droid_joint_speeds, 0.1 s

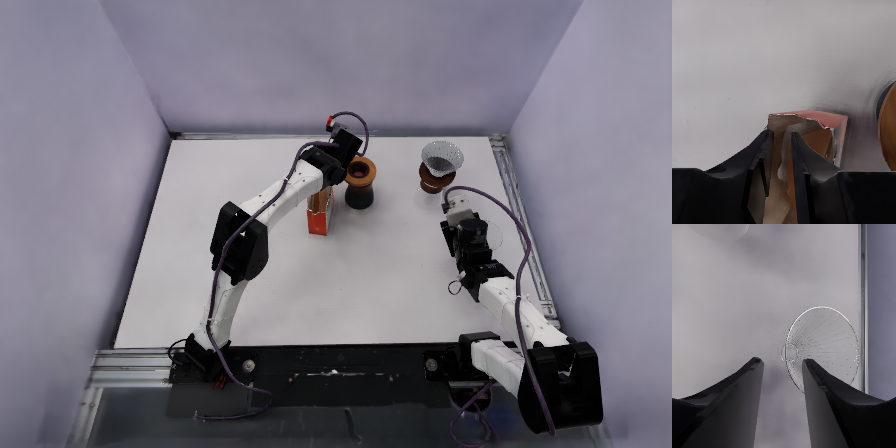R joints 6 59 26 0 18 -20, 305 -331 108, 83 -21 -51, 5 -89 45, 30. L joints -37 129 119 -45 -37 -16, 486 57 142, 74 20 -65, -2 -95 -32, 13. Camera -164 13 953, 51 -1 -86, -1 -100 0

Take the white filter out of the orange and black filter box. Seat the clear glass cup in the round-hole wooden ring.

[-0.14, 0.18, 0.07, 0.00, -0.08, -0.05, 0.64, 0.03, 0.04, -0.04, 0.10, 0.02, 0.03, 0.84]
